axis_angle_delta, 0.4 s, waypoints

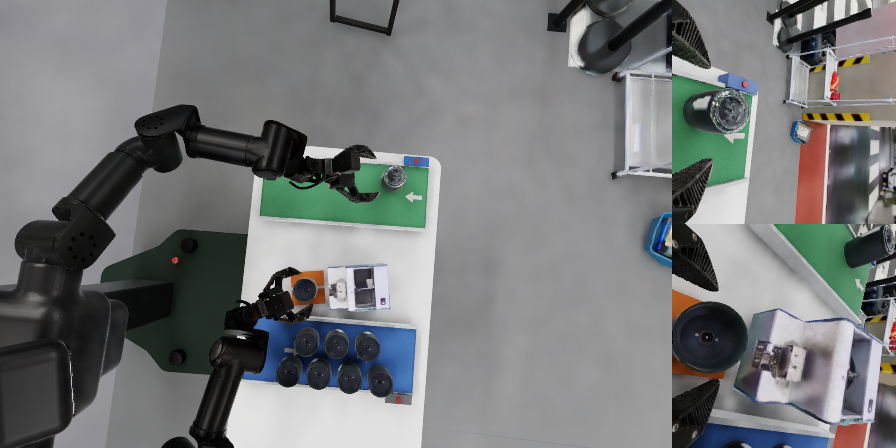R 467 154 65, 63 32 -71, 45 -89 0, 94. L 638 492 159, 81 14 -57, 17 -98 1, 94. Camera 542 259 1283, -2 8 -100, 99 11 -1

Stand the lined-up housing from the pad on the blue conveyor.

right position: 0.0 -0.1 -0.1; rotation: -0.74 0.08 0.67 0.3
left position: 0.5 0.7 -0.6; rotation: -0.72 0.25 0.65 0.2; gripper: 9.4
